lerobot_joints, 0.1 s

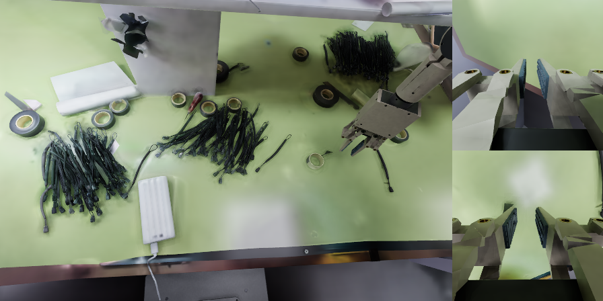R joints 54 77 97 66 -18 51 34, 555 -397 66, -11 -3 -99, -51 -86 8, 23. L joints -77 78 63 -99 -127 79 -54, 505 501 132, -23 52 -82, 3 -84 -54, 14. Base. Head -8 65. Camera 344 -5 566, 40 -11 -91, -8 -99 8
{"right_j1.pos": 53.8, "right_j2.pos": 76.6, "right_j3.pos": 97.1, "right_j4.pos": 65.9, "right_j5.pos": -17.9, "right_j6.pos": 50.7, "right_j7.pos": 33.7, "right_grip.pos": 31, "left_j1.pos": -77.2, "left_j2.pos": 78.4, "left_j3.pos": 62.6, "left_j4.pos": -99.4, "left_j5.pos": -126.6, "left_j6.pos": 78.7, "left_j7.pos": -53.6, "left_grip.pos": 18, "forward.pos": 0.0, "left.pos": 0.0, "turn_left.pos": 0.0, "pan.pos": -7.9, "tilt.pos": 64.8}

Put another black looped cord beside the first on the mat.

{"right_j1.pos": 53.6, "right_j2.pos": 86.6, "right_j3.pos": 91.6, "right_j4.pos": 62.8, "right_j5.pos": -5.7, "right_j6.pos": 51.7, "right_j7.pos": 39.4, "right_grip.pos": 31, "left_j1.pos": -77.2, "left_j2.pos": 78.4, "left_j3.pos": 62.6, "left_j4.pos": -99.4, "left_j5.pos": -126.6, "left_j6.pos": 78.7, "left_j7.pos": -53.6, "left_grip.pos": 17, "forward.pos": -0.2, "left.pos": 0.0, "turn_left.pos": 0.0, "pan.pos": -7.9, "tilt.pos": 64.8}
